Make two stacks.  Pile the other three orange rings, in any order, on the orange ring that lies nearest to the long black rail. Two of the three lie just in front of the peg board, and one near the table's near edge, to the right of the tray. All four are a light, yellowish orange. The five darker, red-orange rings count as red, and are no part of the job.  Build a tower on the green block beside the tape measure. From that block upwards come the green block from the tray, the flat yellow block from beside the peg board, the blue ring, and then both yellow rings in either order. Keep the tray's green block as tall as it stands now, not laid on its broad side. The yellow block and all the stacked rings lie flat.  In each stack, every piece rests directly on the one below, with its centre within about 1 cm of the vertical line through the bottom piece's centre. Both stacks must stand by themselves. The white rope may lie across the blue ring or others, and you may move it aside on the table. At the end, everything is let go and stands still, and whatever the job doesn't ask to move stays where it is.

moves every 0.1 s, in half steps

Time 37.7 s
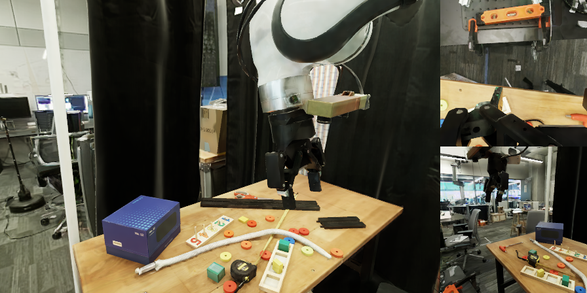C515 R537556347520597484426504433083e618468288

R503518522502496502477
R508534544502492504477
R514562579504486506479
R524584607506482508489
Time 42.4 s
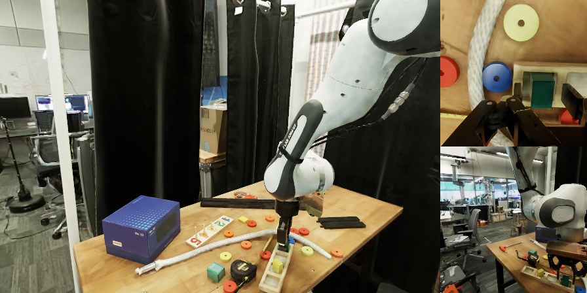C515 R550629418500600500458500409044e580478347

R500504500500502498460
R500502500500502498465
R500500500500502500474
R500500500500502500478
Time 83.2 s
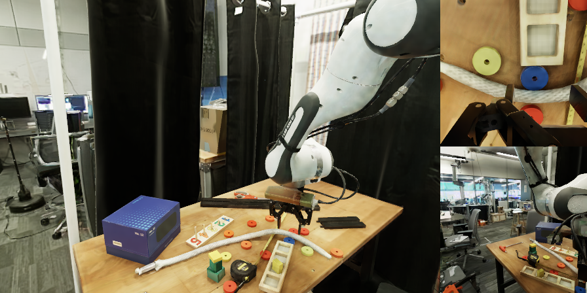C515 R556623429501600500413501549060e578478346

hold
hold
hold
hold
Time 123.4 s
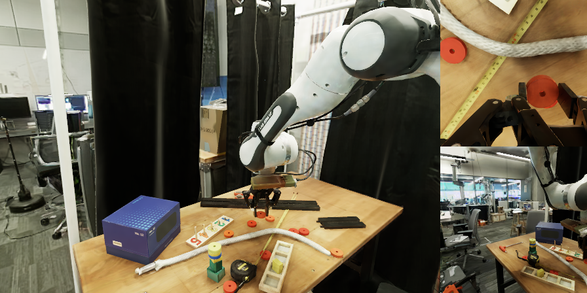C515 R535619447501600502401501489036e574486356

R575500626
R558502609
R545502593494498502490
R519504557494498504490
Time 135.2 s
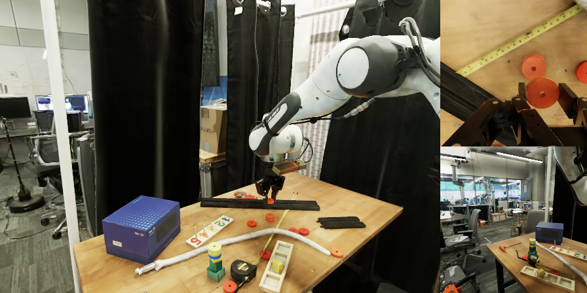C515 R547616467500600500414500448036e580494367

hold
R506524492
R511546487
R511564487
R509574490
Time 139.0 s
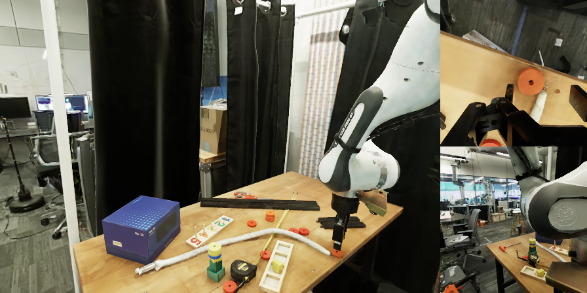C515 R591624411500600499443499418060e598470339

R499492516
R499492516
R499492516
R499492516
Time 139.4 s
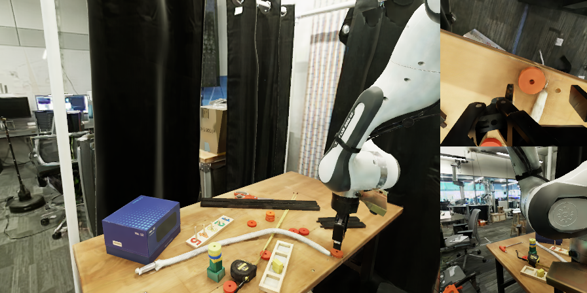C515 R591624412500600499443500418060e599470339

R499494514
R501496510
R502500504
hold
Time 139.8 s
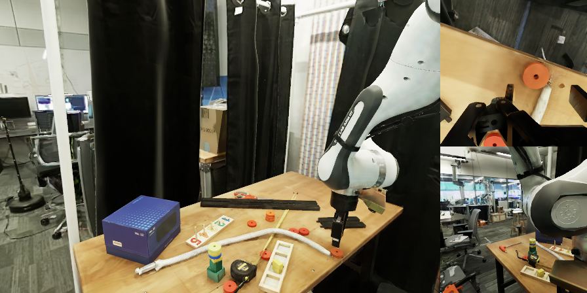C515 R590623413500600501443500418060e599470338

hold
hold
hold
hold
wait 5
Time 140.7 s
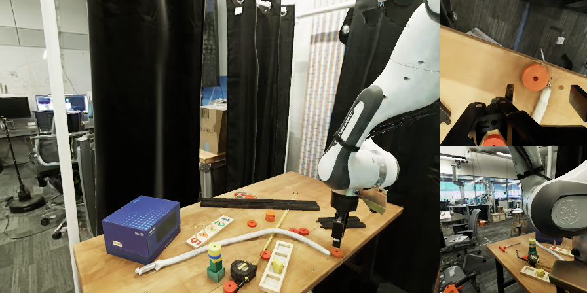C515 R591623413500600500443500418060e599470339

hold
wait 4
R500510500500486500500
R502522500500474500500
R502534500502464500500
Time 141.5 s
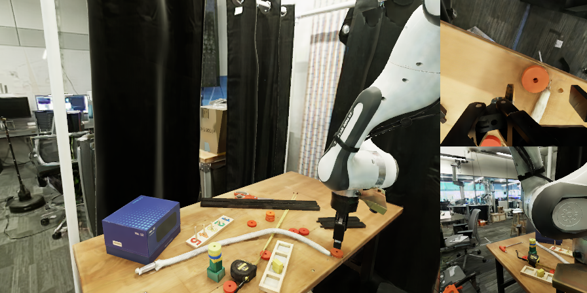C515 R591625412500600499449499414060e598471340

R502540502502460500500
R498546506504468500500
R495548510506478500500
R493542512506488500500
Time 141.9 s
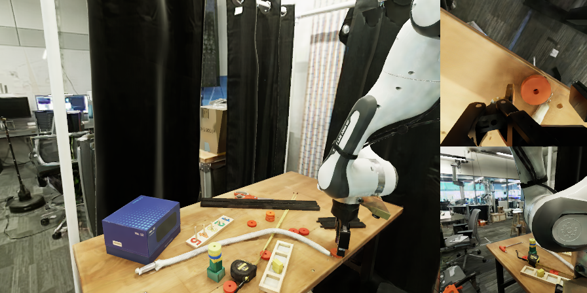C515 R592630412500600498462498407060e598473344

R493534512506494500500
R493520512506496500500
R493510512506498500500
R493504510506498500500
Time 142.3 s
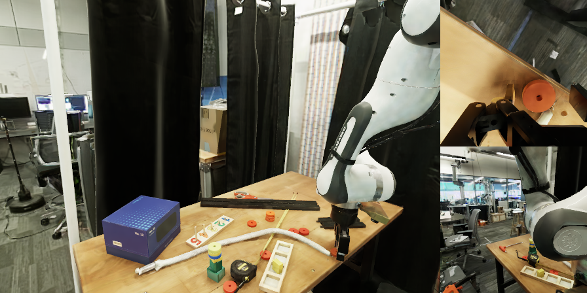C515 R592634412501600497464498407060e598475348

R493502510506498500500
R494500508506498500500
R494502508506498500500
R494502504506498500460
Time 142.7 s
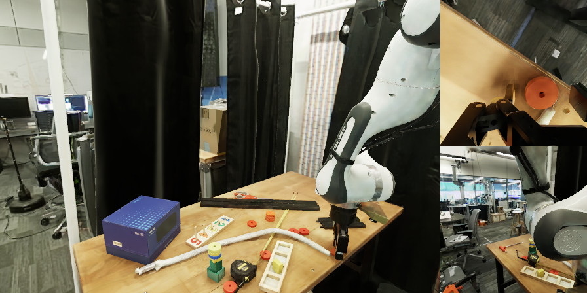C515 R591634413500600499465499406059e598475349

R498502502504500500460
R500502496502500500460
R502500494500500500460
R502498494500500500460
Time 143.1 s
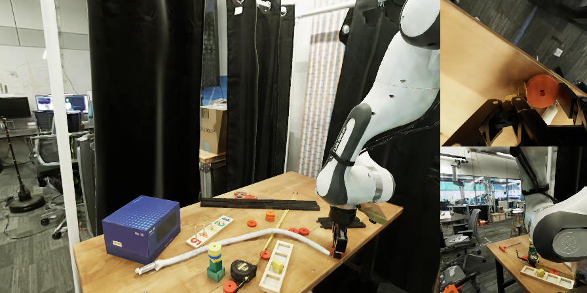C515 R591634414500600500465500406036e598476349

R500498494500500500464
R500498494500500500465
R500498494500500500465
R500498494
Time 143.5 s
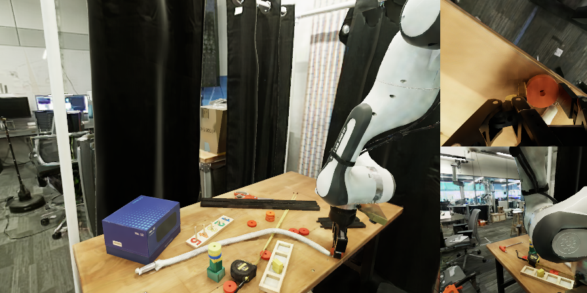C515 R591634414500600500465500406036e598476349

R500498494
R500498494
R500498494
R500472492
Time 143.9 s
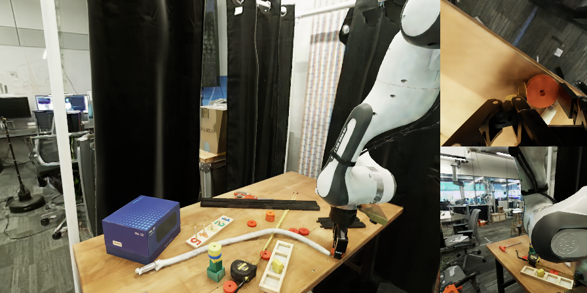C515 R591634413500600500465500406036e598475348

R501446490
R479422521
R457404550
R440416573
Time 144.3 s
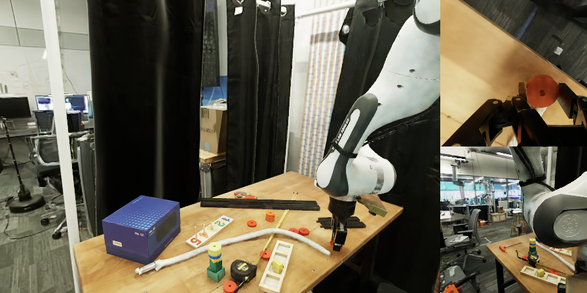C515 R589626416500600501466501406036e598472343

R431438584
R429460586
R444482567
R444492569494502500490
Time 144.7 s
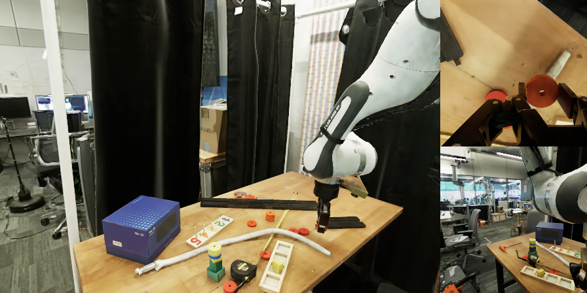C515 R581618425499600503466502406036e597472342

R442498573494502498490
R433498583494502498490
R425496590494502498490
R423496592494502500490
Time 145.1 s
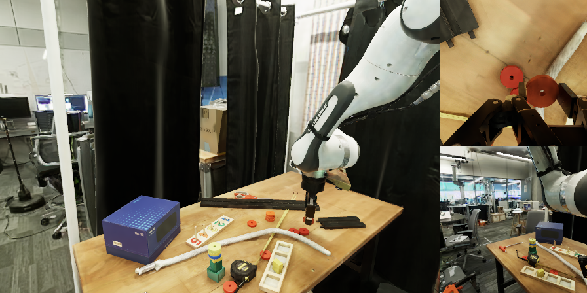C515 R574617433500600502466502406036e595474347

R423498594
R425498594
R423500594
R423500592
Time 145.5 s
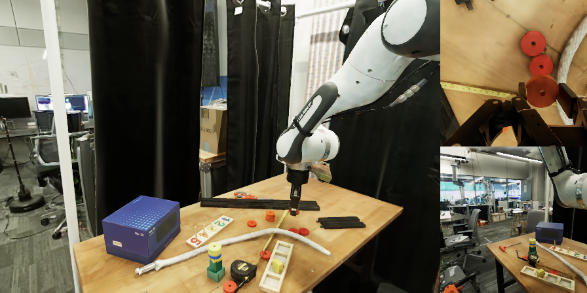C515 R564615447499600502466502406036e591479354

R423500588
R427500582
R436502573
R445502561
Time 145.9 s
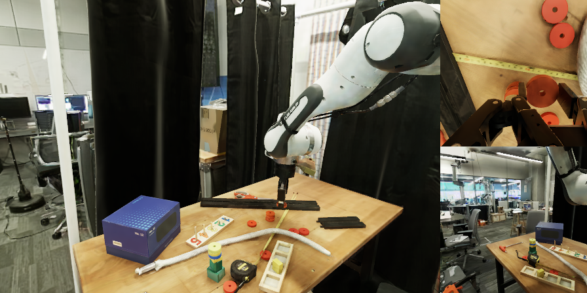C515 R556614457499600502466502406036e588485360

R453504550
R458504542
R462504534
R464504530
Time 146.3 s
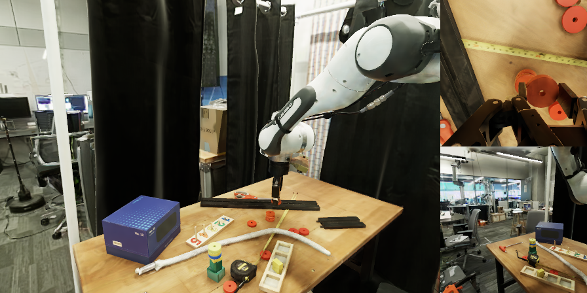C515 R553613462499600502465501406036e587488363

R467504526
R467504524
R467504522
R467504520
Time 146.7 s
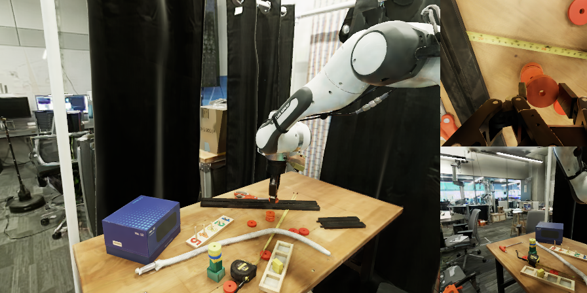C515 R551613465499600502465501406036e586490365

R471504514
R475506511
R478506507
R480506505
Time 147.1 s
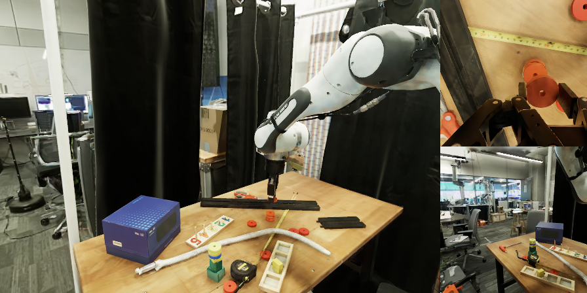C515 R550613466499600502465501406036e585491366

R480504503
R480504503
R482504505
R488504505
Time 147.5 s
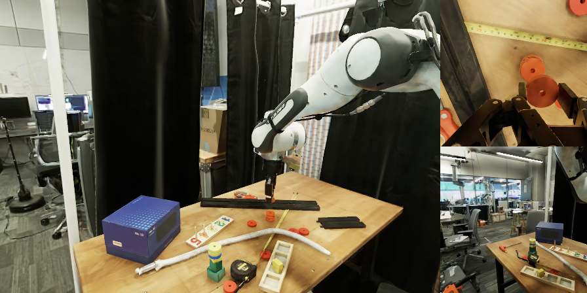C515 R547613466499600500465500406036e584492366

R498502504
R504500504
R506498502
R504498500
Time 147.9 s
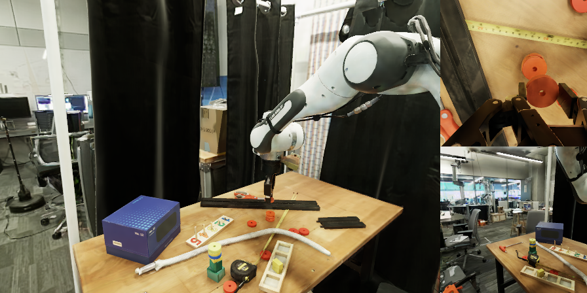C515 R547614467500600500465500406036e584493367

hold
R500498496
R500500496
R500500496
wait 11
R506518496
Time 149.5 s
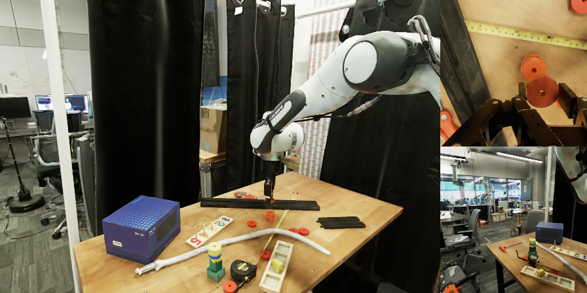C515 R547614466500600499465499406036e584493367

R512542495
R510560497
R506570502
R500564508
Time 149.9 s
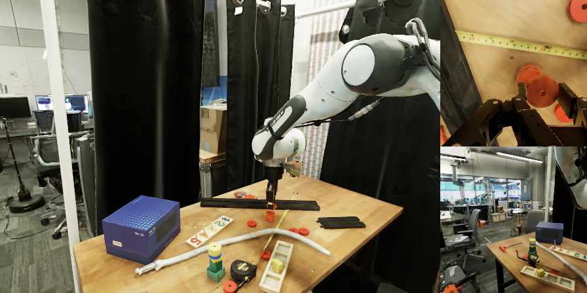C515 R549621464501600498465499407036e583494368

R497554512
R497536516
R497522518
R495512518
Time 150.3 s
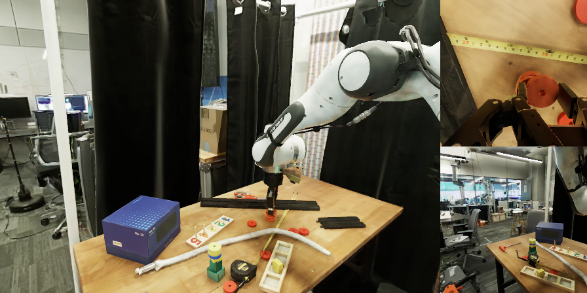C515 R549625463501600498464498407036e583496370

R495508518
R495508518
R495508518
R495510514
